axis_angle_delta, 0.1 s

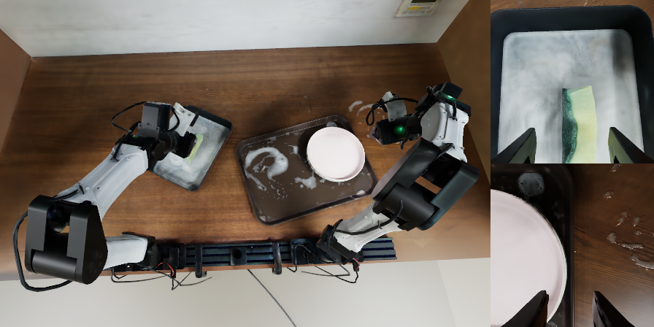R 318 -424 117, 33 18 -93, 26 -96 -9, 29. L 335 141 100, 49 -28 -82, -49 -87 0, 48. Camera -44 -24 843, 36 -1 -93, -4 -100 -1

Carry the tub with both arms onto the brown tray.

right position: 0.0 0.3 0.0; rotation: 0.14 -0.39 -0.91 0.4; gripper: 2.9
left gripper: 4.9
